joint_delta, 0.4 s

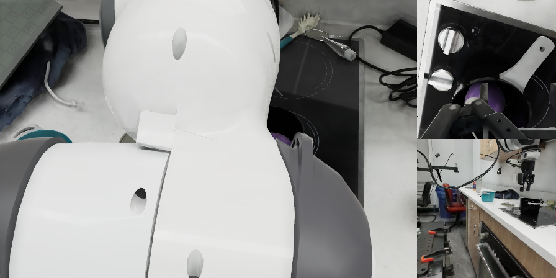R joints -5 24 9 -93 -6 118 80, 674 30 129, 2 -2 -100, 96 28 1, 66. Camera 70 -61 755, 63 14 -76, 18 -98 -3

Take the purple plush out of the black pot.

R477486478480526497549499
